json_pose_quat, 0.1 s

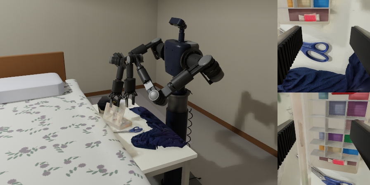R 516 -37 129, 24 11 -96, -88 -39 -26, 59. L 423 61 166, 0 0 -100, -92 -40 0, 53. Camera 948 1676 879, -32 -88 -34, -94 34 0
{"right": {"position": [0.516, -0.037, 0.129], "rotation": [0.113, -0.829, 0.542, -0.069], "gripper": 0.059}, "left": {"position": [0.423, 0.061, 0.166], "rotation": [0.001, -0.836, 0.549, -0.002], "gripper": 0.053}}

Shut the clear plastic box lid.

{"right": {"position": [0.505, -0.042, 0.122], "rotation": [0.104, -0.830, 0.544, -0.062], "gripper": 0.061}, "left": {"rotation": [0.001, -0.835, 0.550, -0.002], "gripper": 0.054}}
